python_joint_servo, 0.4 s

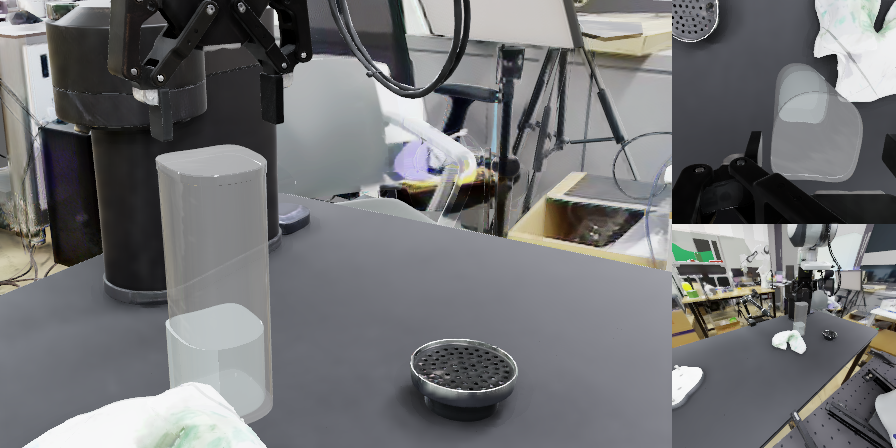R joints -2 7 -9 -122 2 129 3, 546 -100 237, -1 0 -100, 28 96 0, 84. Camera 111 330 381, 57 -75 -34, -80 -60 0
arm.servo_j([-0.036, 0.119, -0.155, -2.137, 0.042, 2.258, 0.058])
arm.gripper.move(0.084)

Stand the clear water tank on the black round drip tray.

arm.servo_j([-0.035, 0.162, -0.158, -2.137, 0.057, 2.312, 0.093])
